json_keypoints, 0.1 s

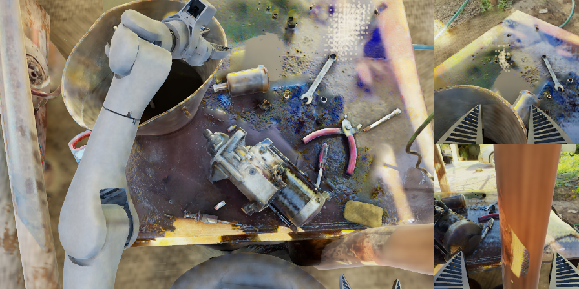R 288 -251 143, 94 2 -35, 1 -100 -3, 119. L 800 171 323, 54 -34 -77, -61 -79 -8, 64. Camera 257 89 1132, 32 6 -94, 11 -99 -2
{"right": {"points": [176.2, -252.9, 185.1, 287.7, -181.3, 144.5, 289.1, -320.1, 140.9]}, "left": {"points": [735.5, 211.2, 415.3, 774.9, 137.6, 319.5, 825.7, 203.9, 326.1]}}

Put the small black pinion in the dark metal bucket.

{"left": {"points": [734.1, 184.5, 416.1, 771.0, 107.9, 321.2, 824.7, 174.2, 327.1]}}
